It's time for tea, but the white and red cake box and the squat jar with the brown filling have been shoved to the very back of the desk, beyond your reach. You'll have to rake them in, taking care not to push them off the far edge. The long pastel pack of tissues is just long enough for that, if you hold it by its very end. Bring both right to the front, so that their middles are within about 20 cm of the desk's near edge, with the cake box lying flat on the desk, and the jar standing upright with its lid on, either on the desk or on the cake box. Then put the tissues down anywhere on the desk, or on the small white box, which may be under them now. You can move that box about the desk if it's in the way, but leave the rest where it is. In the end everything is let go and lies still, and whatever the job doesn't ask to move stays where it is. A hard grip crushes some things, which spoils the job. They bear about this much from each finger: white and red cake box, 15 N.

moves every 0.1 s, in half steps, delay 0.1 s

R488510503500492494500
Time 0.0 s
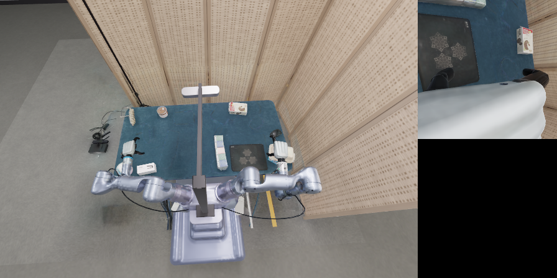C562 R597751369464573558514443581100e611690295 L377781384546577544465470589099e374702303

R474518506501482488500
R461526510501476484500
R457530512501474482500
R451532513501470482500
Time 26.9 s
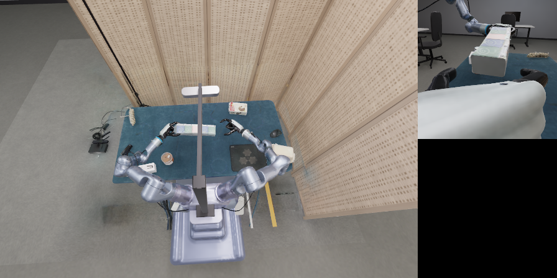C562 R525766411403503478478498597094e597729325 L449762406599487492508504600068e387718328

R500498502498502506500 L516500505498502492490
L512500505
L508500500
hold
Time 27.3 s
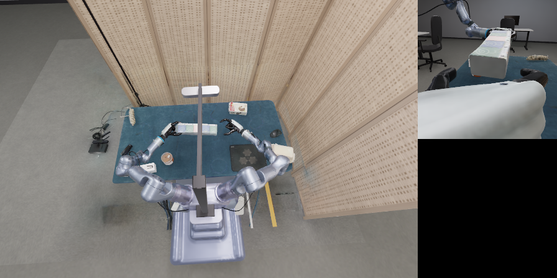C562 R525766411402501478478499598094e596730325 L451762407598484491509504599068e388719329

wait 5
R472506492500502504500
R445510483500504508500
R429504482498502508500
R434496492
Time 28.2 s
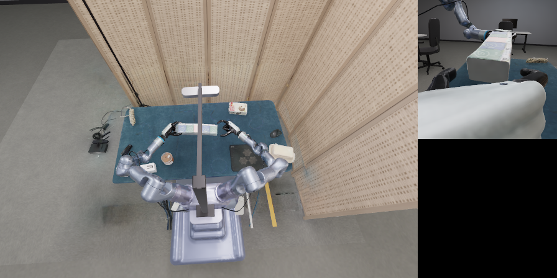C562 R516767409402497480480498598094e594734323 L451762407598484491509504599068e388720329

R452494497
R466498498
R484500501500502500460
R492498500500500500460
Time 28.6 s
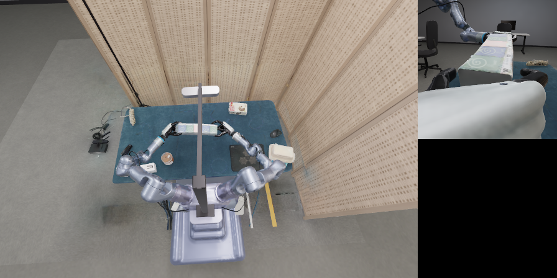C562 R509767409402497481481499598077e592738322 L451762407598484492509504600068e388720329

R496498498500500500460
R498498498500500500460
R498498500502500500460
R498498500502500500460
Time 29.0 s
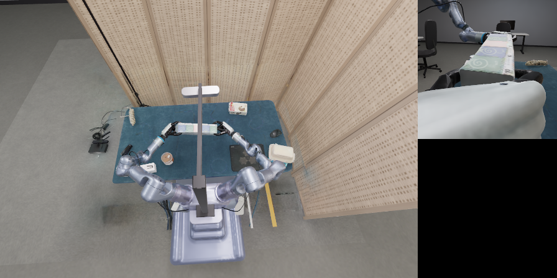C562 R509767409402497482482499598067e592738321 L451762407598484492509504600068e388719329

R500498500 L494496498500500500536
R504496502 L486490497500500500536
R513490511502502494490 L464474498500500500523
R521482517505506490490 L444464501500498502506
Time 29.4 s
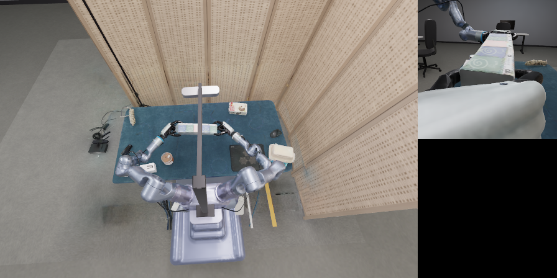C562 R509766409402499482482498598067e593737321 L449759406598482490510504599093e387717328

R519480517504506492490 L446468503
R530472530505510484490 L450470503
R541456544510514475490 L446468501
R547452551512516473490 L460480504
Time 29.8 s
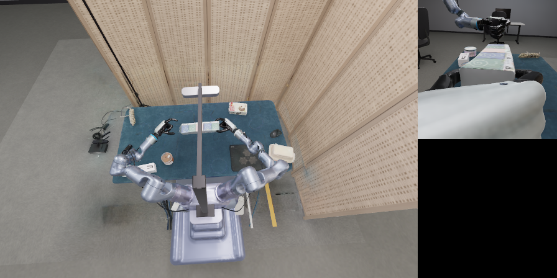C562 R516760416401512489489495599066e596733322 L439750406598482491510504599093e384711327

R543460549510514475490 L484498503
R532470536507512480490 L494506502
R530468538509512481490 L492504504
R536468542509514477490 L492504504
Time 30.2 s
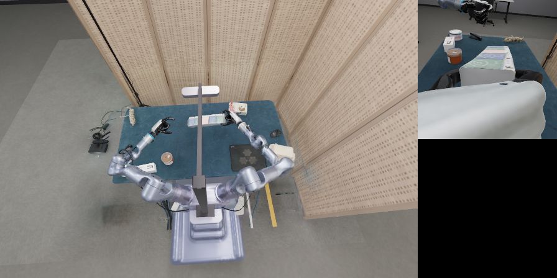C562 R523754424404529500497491600066e599726323 L437750406598483491510503599093e383709326

R532472538507512480490 L494504504
R530474536507510480490 L496502504
R537472544510512475490
R532476536509510481490
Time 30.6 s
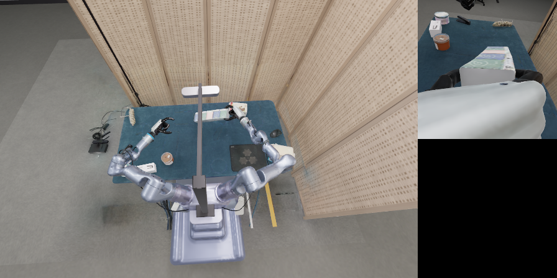C562 R531748433411544510504485599066e600722327 L437750406598484492509504600093e383709326

R530482536509512481490
R537482546510514475490
R530482536507510482490e497474522
R532486536507512480490e495478522
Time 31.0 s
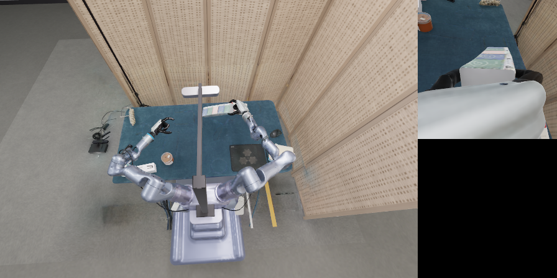C562 R537745440419555520510479597066e599719331 L437750406598484492509504600093e383709326

R541492546510514471490
R532492536509512481490
R532496536509512482490
R539498546510514475490
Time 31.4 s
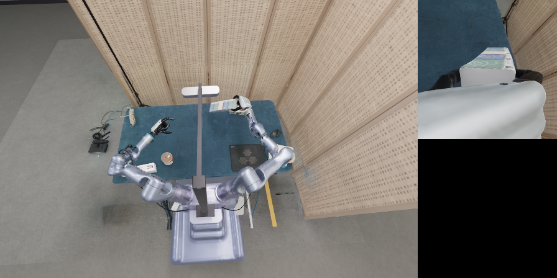C562 R544745448431566530514471595066e597717335 L437750406598484492509504600093e383709326

R532494536507510480490e487494521
R530500536507510480490
R539508546510514475490
R532506534507512480490
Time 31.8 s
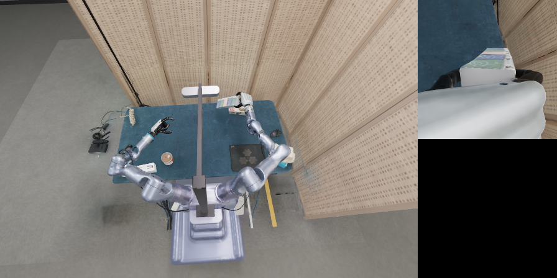C562 R552745457446574540517463591066e592718339 L437750406598484492509504600093e383709326

R530508534507512480490
R537512546511514475490
R532512534507510480490
R528512532507510480490e473510518
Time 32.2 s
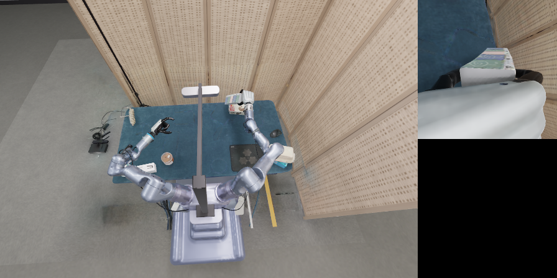C562 R558748464460578548519456588066e586722344 L437750406598484492509504600093e383709326

R530512538509510479490
R530516534507510478490
R517506519505506488490
R511504517505504490490
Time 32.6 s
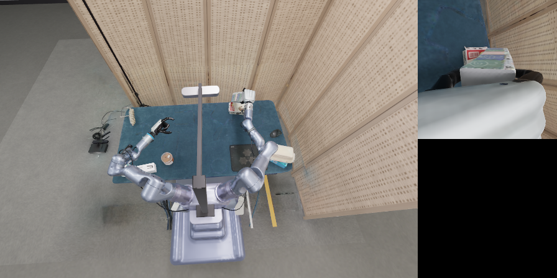C562 R563751470473580553518450585066e580725347 L437750406598484492509504600093e383709326

R517506519505506488490
R517508519503506488490
R513504515503504490490
R509502513502504492490
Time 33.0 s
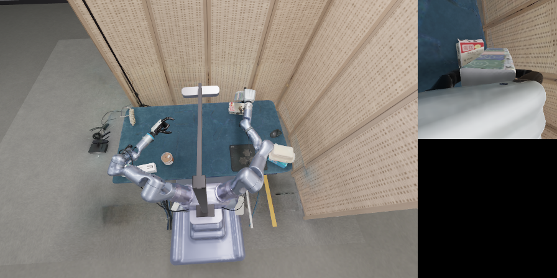C562 R566752473480580556518447583066e576726349 L437750406598484492509504600093e383709326

R509504511502504492490
R509502511502504492490
R511502511502504492490
R510502509502504494490
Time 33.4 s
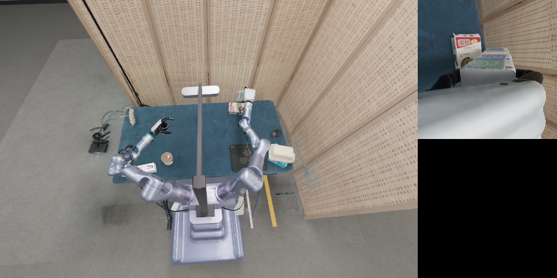C562 R568753476485580558518445582066e572726351 L437750406598484492509504600093e383709326

R506500504
R502498502
R502496500
R502496500
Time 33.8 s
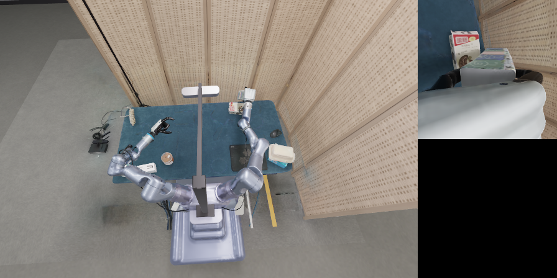C562 R568754476486580558518445581066e571726352 L437750406598484492509504600093e383709326

R504498500
R506498500
R504498500
hold
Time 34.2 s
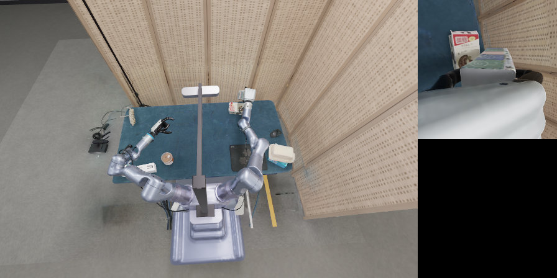C562 R569754476487580558518444581066e570726352 L437750406598484492509504600093e383709326

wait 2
R504516504502498502490
R508534506502496502490
R504548502
R498542502498496498490
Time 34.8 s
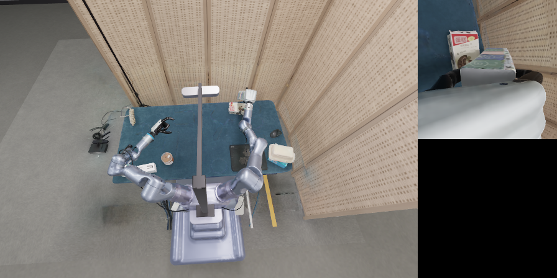C562 R570758477484579559518444580066e568726352 L437750406598484492509504600093e383709326

R494536498
R496532494498500496490
R493518482496504498490
R492506471494508500490
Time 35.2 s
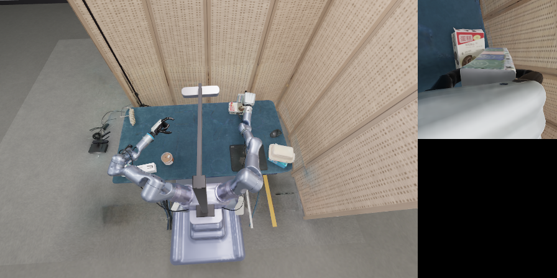C562 R569765475488581557515444582066e565728352 L437750406598484492509504600093e383709326

R502494470485514517490
R508484472477516523490
R506482474476516533490
R510486475476516535490
